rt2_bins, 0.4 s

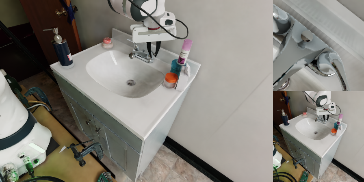R 619 -107 71, 18 -5 -98, 57 -81 15, 16. Camera 35 -402 453, 58 38 -72, 60 -80 5

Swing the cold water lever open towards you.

0 125 133 128 133 138 98 255
